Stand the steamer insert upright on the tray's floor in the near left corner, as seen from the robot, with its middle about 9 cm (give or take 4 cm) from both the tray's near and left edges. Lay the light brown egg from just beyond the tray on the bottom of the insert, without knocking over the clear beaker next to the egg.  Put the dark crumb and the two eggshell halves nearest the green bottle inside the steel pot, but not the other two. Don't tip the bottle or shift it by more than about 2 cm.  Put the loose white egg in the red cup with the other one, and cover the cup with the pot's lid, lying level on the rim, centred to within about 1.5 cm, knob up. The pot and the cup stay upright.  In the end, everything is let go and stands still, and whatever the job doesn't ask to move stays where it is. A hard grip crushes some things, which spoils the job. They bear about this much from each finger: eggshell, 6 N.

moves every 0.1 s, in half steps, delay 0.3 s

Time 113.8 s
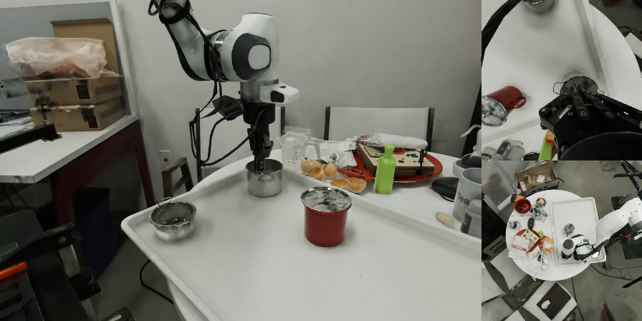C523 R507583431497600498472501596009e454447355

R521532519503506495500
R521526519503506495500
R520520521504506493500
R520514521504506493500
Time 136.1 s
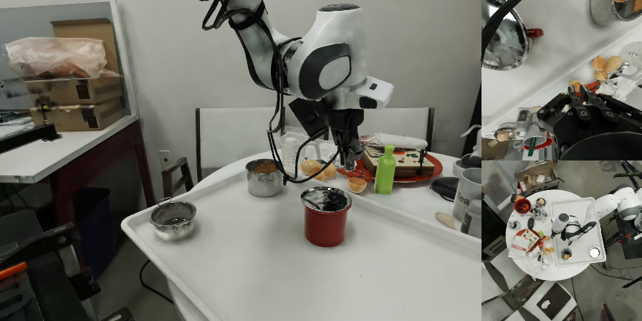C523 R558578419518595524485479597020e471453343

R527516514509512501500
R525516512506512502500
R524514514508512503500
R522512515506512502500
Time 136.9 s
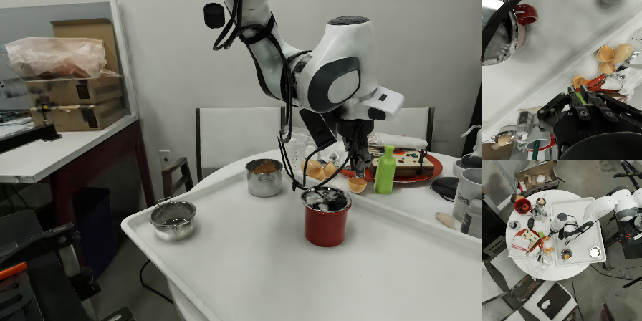C523 R564582419521594526491475596020e473460342

R507502512505508503500
R505502511505508503500
R503502509503506502500
R501502506
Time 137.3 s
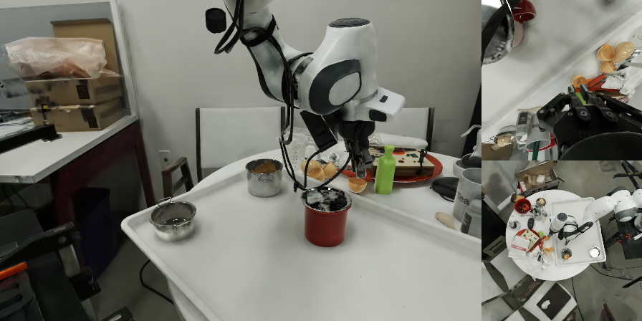C523 R565583420522594526491475596020e473462342

R499502504
hold
hold
hold
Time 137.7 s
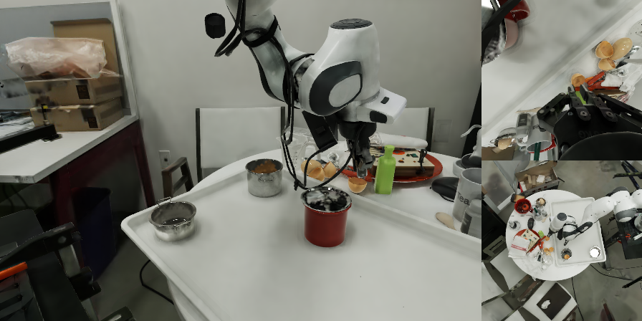C523 R566583421522593528494473596020e474463343

hold
R498498496
R501498496
hold
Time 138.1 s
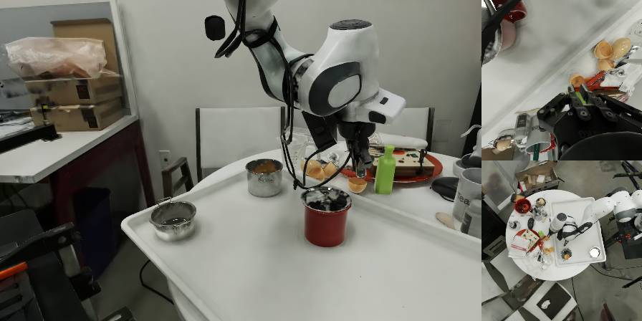C523 R566583421522593528495472596020e473464343

hold
hold
hold
hold
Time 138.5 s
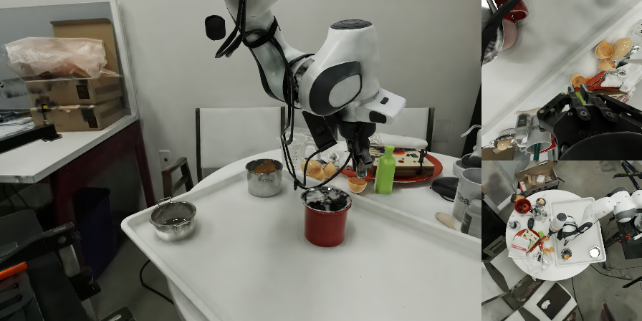C523 R566583421522594528495473596020e473464343

R504510505
R512522511501500503500
R514536512
R515548513501500503500
R515552510
R515550510
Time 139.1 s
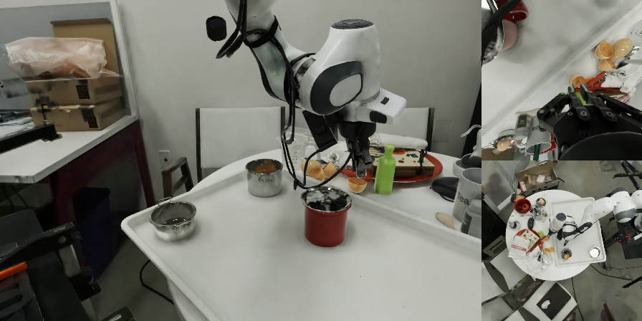C523 R566584421521594527495473596020e473465343

R516536508
R516530508
R514526507
R514520505
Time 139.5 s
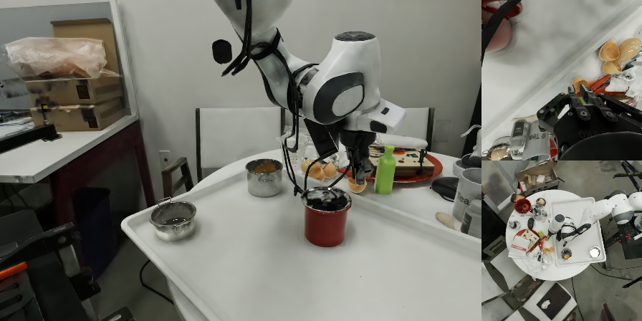C523 R566589422519595527495474596020e474472343

R512522503
R511522502
R511522502
R509522501
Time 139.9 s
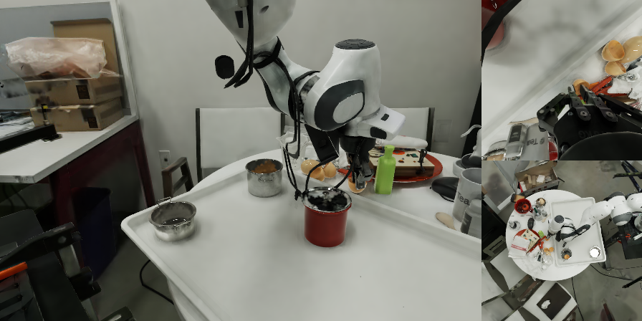C523 R567592423519594527495474596020e474476343

R508520498
R508518498
R508514498
R508512498
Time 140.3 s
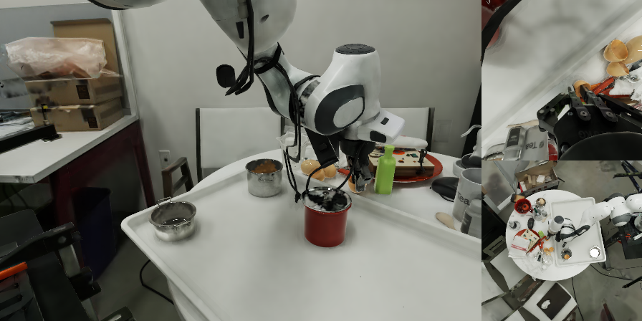C523 R567594424519594527495473596020e473479343

R508510498
R507508497
R507508497
R507508497
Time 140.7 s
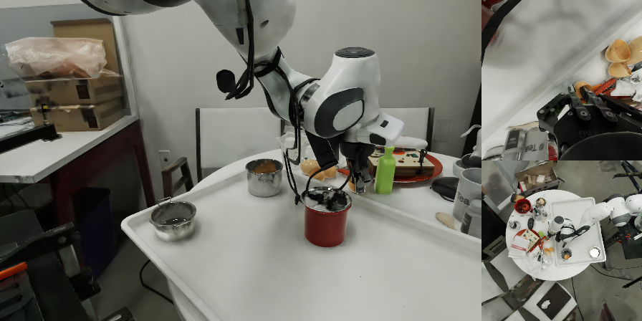C523 R567595424519594527495473596020e473480343

R507506497
R507506497
R505502496
R504500498
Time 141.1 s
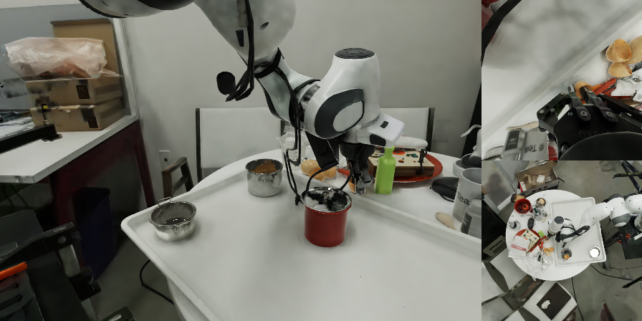C523 R567596424519594527495473596020e473481343

hold
hold
hold
hold
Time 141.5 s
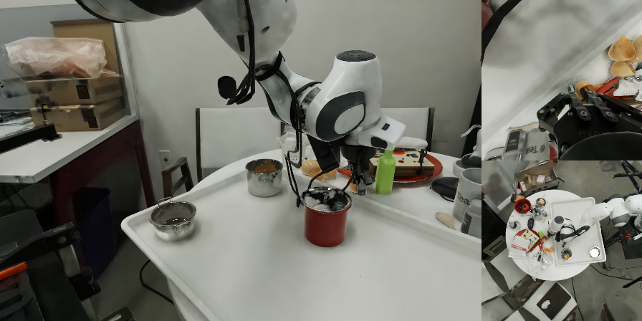C523 R568597423520594527495473596020e473482343

hold
R497500501500498500490
R497500501500498500490
R497500501500500500492
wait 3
